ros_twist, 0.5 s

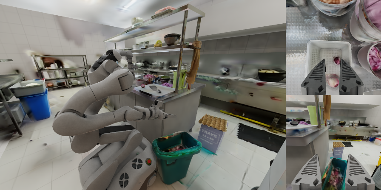R 346 -264 -74, 94 -1 -35, 0 -100 3, 119. L 561 537 47, 18 -3 -98, -18 -98 -1, 63. Camera -283 -690 352, 60 72 -34, 77 -64 -1

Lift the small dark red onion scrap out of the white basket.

right_twist: {linear: {x: 0.000, y: 0.000, z: 0.000}, angular: {x: 0.00, y: 0.00, z: 0.00}}
right_gripper: {position: 0.119}
left_twist: {linear: {x: 0.001, y: 0.000, z: -0.016}, angular: {x: 0.00, y: 0.00, z: 0.00}}
left_gripper: {position: 0.064}
